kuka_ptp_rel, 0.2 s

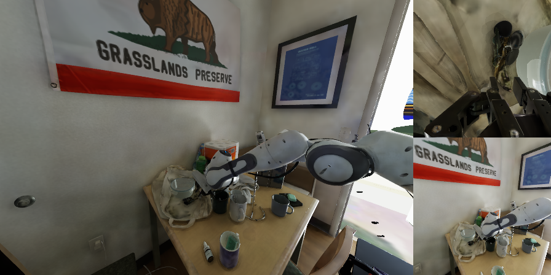R joints 10 63 2 -68 13 158 78, 847 172 67, 43 20 -88, 88 13 46, 28. Camera 259 574 591, 77 -60 -22, -61 -79 2

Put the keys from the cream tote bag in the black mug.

PTP_REL {A1 0.58, A2 3.42, A3 -0.80, A4 4.88, A5 0.03, A6 -1.47, A7 0.59}
